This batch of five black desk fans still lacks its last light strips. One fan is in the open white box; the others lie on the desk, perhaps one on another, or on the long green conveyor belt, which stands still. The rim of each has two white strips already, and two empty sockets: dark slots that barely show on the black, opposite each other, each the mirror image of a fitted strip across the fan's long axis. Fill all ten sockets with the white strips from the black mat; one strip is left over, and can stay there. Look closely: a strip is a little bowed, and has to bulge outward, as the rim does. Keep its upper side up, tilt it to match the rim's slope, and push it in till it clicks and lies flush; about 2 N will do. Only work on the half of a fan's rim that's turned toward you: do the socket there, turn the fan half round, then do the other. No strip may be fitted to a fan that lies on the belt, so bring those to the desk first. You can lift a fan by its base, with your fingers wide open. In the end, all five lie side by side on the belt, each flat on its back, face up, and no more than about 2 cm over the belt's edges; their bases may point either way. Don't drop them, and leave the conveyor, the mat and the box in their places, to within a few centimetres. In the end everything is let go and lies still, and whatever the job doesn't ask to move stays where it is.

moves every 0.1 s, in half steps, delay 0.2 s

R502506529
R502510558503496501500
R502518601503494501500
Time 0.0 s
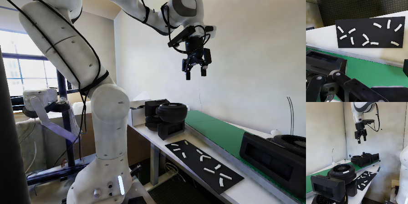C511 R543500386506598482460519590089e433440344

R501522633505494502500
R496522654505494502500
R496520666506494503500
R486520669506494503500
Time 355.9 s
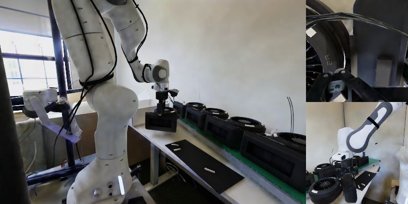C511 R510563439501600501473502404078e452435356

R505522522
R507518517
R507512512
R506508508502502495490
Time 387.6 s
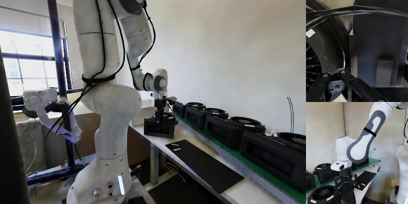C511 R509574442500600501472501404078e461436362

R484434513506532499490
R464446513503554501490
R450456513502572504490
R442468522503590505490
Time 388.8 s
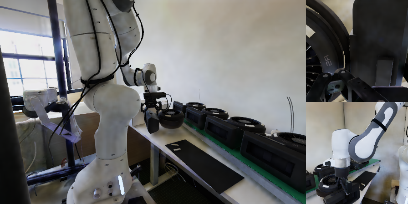C511 R494565455505600504400505495078e454436361

R527488581498618510490
R541490578498618508490
R549490574498618508490
R557490565496616509490
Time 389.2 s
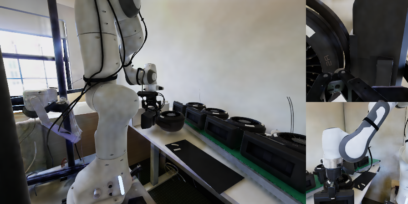C511 R497565465505600504416502554078e460437368

R563490559496616509490
R569490549496616509490
R575492539495616507490
R577492529495612507490
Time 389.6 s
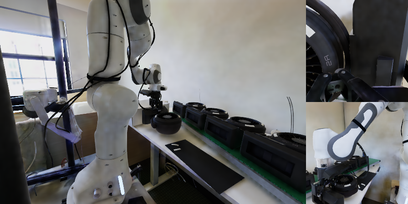C511 R505564474504600504462498593078e468439375

R577492520495606507490
R568492513495594507490
R561492508492584506490
R550492505492570506490
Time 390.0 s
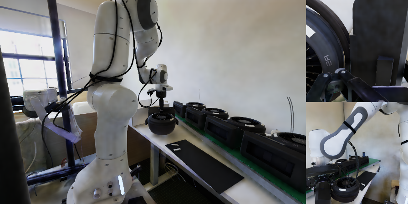C511 R516564477503600504518495598078e474441378

R543494504492560506490
R530500502494546506490
R525506500494538506490
R515514499493526504490
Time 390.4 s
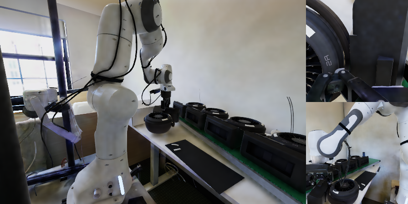C511 R523564478503600504549495587078e478442380

R509520500493516504490
R505524502493508504490
R505526504495504503490
R505524504495502503490
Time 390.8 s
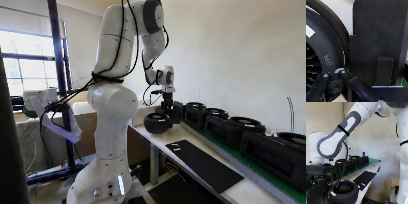C511 R525567477502600503558497581078e480443381

R503520505495502503490
R502516504495502503490
R502514504
R501512502
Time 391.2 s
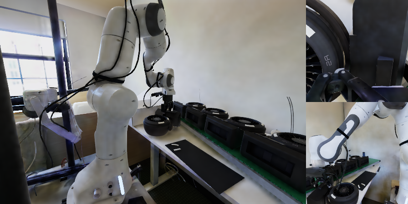C511 R525571477501600502559498581078e481444383

R501512497
R499514494
R497514490
R495514491
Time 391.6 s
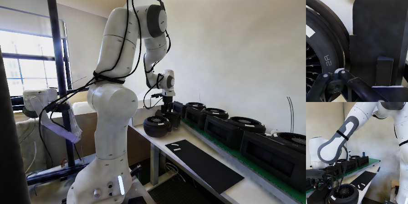C511 R525573477500600502559498581078e482445384

R495514491
R495514491
R495512491
R495514491
R495512491
R497512490
R497512490
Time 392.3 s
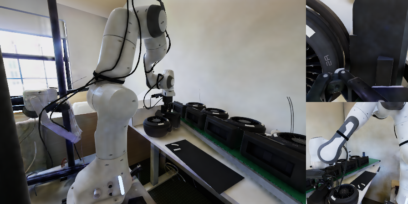C511 R525573477501600502559498581078e482445384

R497510490
R497510490
R497510490
R498510496495498503514
